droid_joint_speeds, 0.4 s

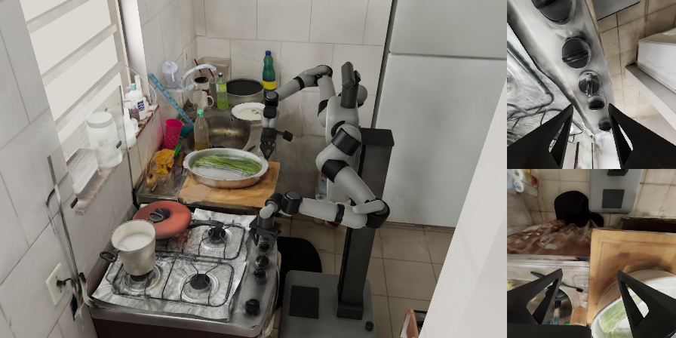R joints 49 118 71 -137 0 -45 -70, 308 -180 96, 2 -1 -100, -2 100 -1, 89. L joints 54 60 71 -139 -17 -19 -98, 254 408 65, 3 14 -99, -95 31 1, 55. Camera 124 1577 1203, 12 -82 -56, -99 -14 0

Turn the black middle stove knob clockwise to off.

[0.00, 0.00, 0.00, 0.00, 0.00, 0.00, 0.00, 0.01, 0.01, 0.01, -0.07, 0.02, -0.07, 0.00, 0.07, 0.71]
